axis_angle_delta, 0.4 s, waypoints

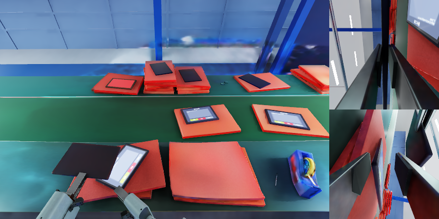R 403 194 100, 63 75 -20, 10 17 98, 39. L 435 344 177, 99 -17 -1, -1 0 -100, 9. Base. Camera 117 0 807, 77 0 -64, 0 -100 -1

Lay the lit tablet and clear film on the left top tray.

right position: -1.4 -1.7 2.2; rotation: 0.79 -0.54 0.30 0.4; gripper: 3.8
left position: 0.0 0.0 0.0; rotation: -0.62 0.72 0.29 0.1; gripper: 0.0
base: 0.0 0.0 0.0
